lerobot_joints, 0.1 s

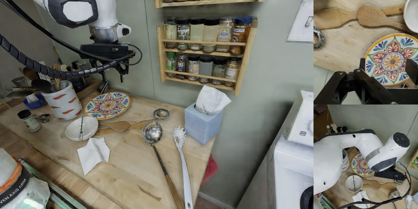R joints -14 -20 -2 -141 14 123 -55, 433 -82 249, 8 19 -98, -50 85 13, 65. Camera 32 -528 525, 68 43 -59, 48 -87 -8
{"j1.pos": -14.0, "j2.pos": -19.5, "j3.pos": -2.4, "j4.pos": -141.0, "j5.pos": 13.7, "j6.pos": 122.8, "j7.pos": -54.7, "grip.pos": 74}

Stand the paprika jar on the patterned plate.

{"j1.pos": -16.0, "j2.pos": -17.4, "j3.pos": -3.4, "j4.pos": -137.3, "j5.pos": 12.2, "j6.pos": 125.2, "j7.pos": -52.8, "grip.pos": 75}
